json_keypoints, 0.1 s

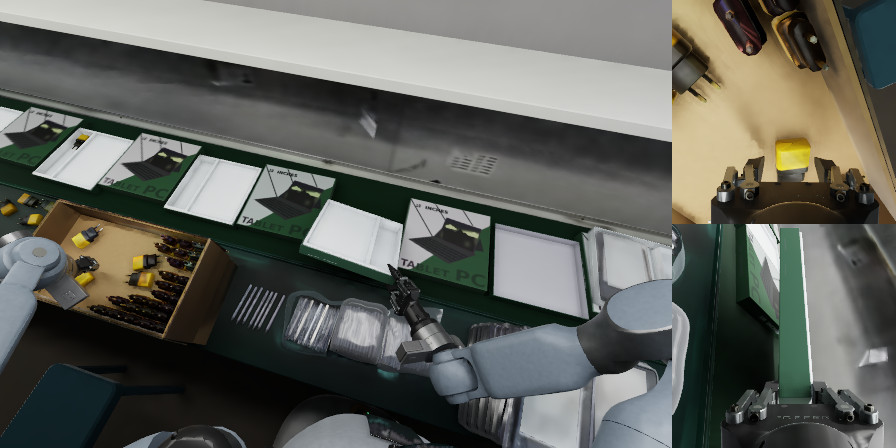R 462 33 139, 76 58 -29, 42 -11 90, 32. L 218 799 155, 15 47 -87, -89 46 9, 55. Camera 105 75 932, 50 15 -85, 28 -96 0
{"right": {"points": [370.0, -36.1, 173.7, 450.6, 36.2, 115.9, 472.7, 30.3, 163.0]}, "left": {"points": [199.5, 743.2, 259.3, 184.4, 816.6, 158.2, 251.3, 782.2, 151.4]}}

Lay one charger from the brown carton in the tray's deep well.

{"right": {"points": [373.8, -52.3, 170.1, 457.4, 18.7, 117.3, 474.5, 14.0, 153.7]}, "left": {"points": [200.1, 749.1, 249.4, 184.9, 822.6, 148.4, 251.7, 788.4, 141.7]}}
